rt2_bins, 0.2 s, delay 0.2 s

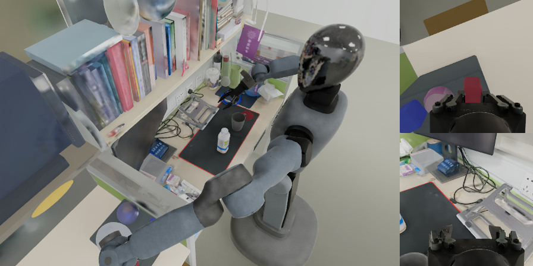R 479 -193 139, 46 64 -61, 82 -57 0, 67. L 328 755 184, 20 -7 -98, 36 93 0, 26. Camera 7 793 1158, 35 -54 -76, -84 -54 0

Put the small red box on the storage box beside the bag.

0 128 128 128 128 128 128 88 128 128 124 128 128 128 255
